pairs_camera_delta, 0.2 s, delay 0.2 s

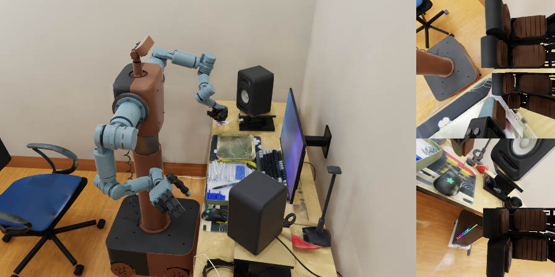R -106 283 1592, 76 58 31, 10 -57 82, 145, tips -79 -43 124, -126 -204 92, -101 -217 86, -14 -82 62, 5 -92 53. L 64 -93 2238, -31 94 12, 18 -7 98, 0, tips -65 86 93, -67 102 101, -38 88 77, -12 82 60, 8 92 54. Camera 1272, 0 -83 -56

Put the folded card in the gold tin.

R: rotation rx=+0.1 ry=+0.0 rz=+0.0 | L: position x=+44 y=+20 z=-31 rotation rx=+14.8 ry=+19.0 rz=+9.1 thumb thumb_x=+0 thumb_y=+0 thumb_z=+0 index index_x=+0 index_y=+0 index_z=+0 middle middle_x=+0 middle_y=+0 middle_z=+0 ring ring_x=+0 ring_y=+0 ring_z=+0 little little_x=+0 little_y=+0 little_z=+0
